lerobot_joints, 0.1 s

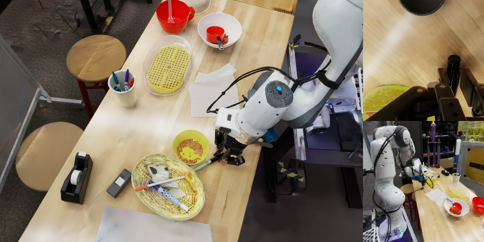R joints 19 4 19 -145 -24 165 27, 409 332 20, 27 12 -96, -54 84 -5, 19. Camera 521 647 872, 2 -45 -89, -100 -7 1
{"j1.pos": 18.6, "j2.pos": 4.4, "j3.pos": 19.2, "j4.pos": -144.8, "j5.pos": -24.3, "j6.pos": 165.2, "j7.pos": 26.6, "grip.pos": 22}

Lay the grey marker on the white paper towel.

{"j1.pos": 18.4, "j2.pos": 5.3, "j3.pos": 19.3, "j4.pos": -144.1, "j5.pos": -25.5, "j6.pos": 165.2, "j7.pos": 27.7, "grip.pos": 0}
